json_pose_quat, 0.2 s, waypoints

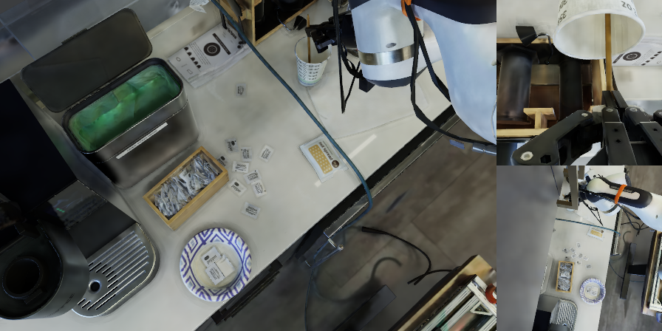R 717 -236 178, 77 13 -63, -14 99 3, 5. Camera 335 209 837, 30 -20 -93, -59 -80 -2
{"arm": {"position": [0.717, -0.236, 0.178], "rotation": [0.429, -0.056, 0.900, 0.044], "gripper": 0.005}}

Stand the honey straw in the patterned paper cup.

{"arm": {"position": [0.717, -0.241, 0.146], "rotation": [0.432, -0.067, 0.899, 0.032], "gripper": 0.000}}
